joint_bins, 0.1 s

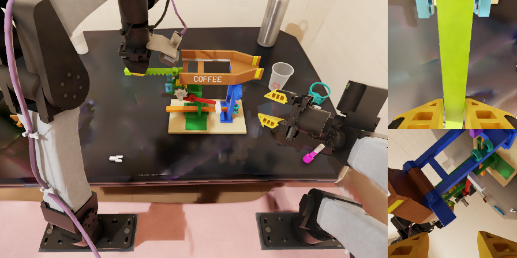R joints -17 55 17 5 -65 97, 255 -172 158, 61 75 -24, -59 23 -78, 39. L joints -19 116 117 -91 -6 73, 362 146 184, 2 11 -99, -100 3 -1, 14. Camera -81 11 547, 57 -1 -82, -1 -100 0

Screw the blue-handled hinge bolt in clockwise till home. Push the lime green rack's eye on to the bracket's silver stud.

128 128 128 128 128 128 109 127 123 121 131 128 127 0
